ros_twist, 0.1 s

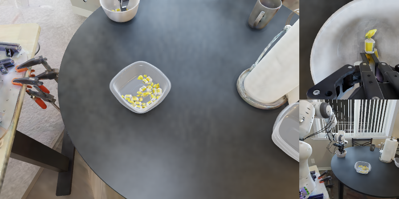R 503 351 39, 0 0 -100, -28 96 0, 11. Camera 560 -374 587, 4 46 -89, 100 -7 1

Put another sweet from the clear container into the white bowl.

twist: {linear: {x: -0.001, y: -0.003, z: 0.003}, angular: {x: 0.00, y: 0.00, z: 0.00}}
gripper: {position: 0.025}
